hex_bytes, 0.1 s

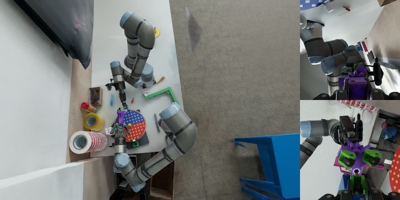R -183 1117 266, 23 18 -96, -30 95 10, 22. L -206 1121 151, -7 19 98, -95 -32 -1, 27. Camera 1429, 0 96 26, 100 0 0

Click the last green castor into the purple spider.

7FD7FF80A800800800FEE8028077FF800800800FFA
